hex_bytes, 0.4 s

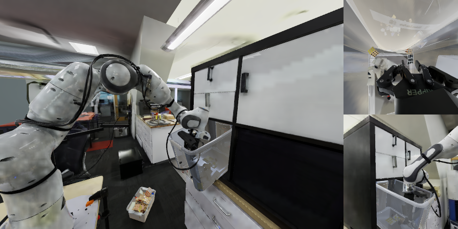R 121 389 660, -19 97 17, -50 -24 83, 43. Camera 523, 0 15 99, 100 -1 0

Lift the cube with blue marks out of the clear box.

7FE80E94279E88383B80C
